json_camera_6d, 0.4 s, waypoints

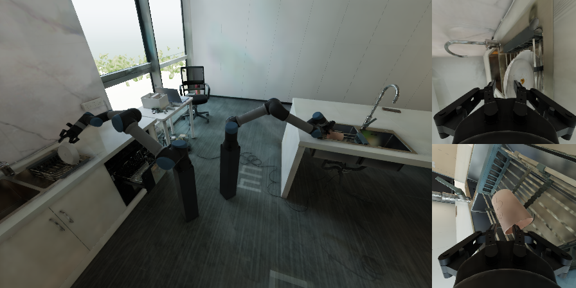R 1124 -126 1659, 74 45 49, -57 82 11, 39. L -1191 -9 1321, -39 81 -43, 23 54 81, 45. Camera 861, 0 -82 -57
{"right": {"position": [1.124, -0.126, 1.659], "rotation": [0.354, 0.358, -0.864, -0.568, 0.816, 0.105], "gripper": 0.039}, "left": {"position": [-1.191, -0.009, 1.321], "rotation": [-0.894, -0.217, 0.392, 0.226, 0.538, 0.812], "gripper": 0.045}}

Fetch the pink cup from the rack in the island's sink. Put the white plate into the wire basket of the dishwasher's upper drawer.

{"right": {"position": [1.135, -0.121, 1.666], "rotation": [0.353, 0.357, -0.865, -0.567, 0.817, 0.106], "gripper": 0.035}, "left": {"position": [-1.193, -0.005, 1.320], "rotation": [-0.894, -0.218, 0.392, 0.227, 0.536, 0.813], "gripper": 0.041}}
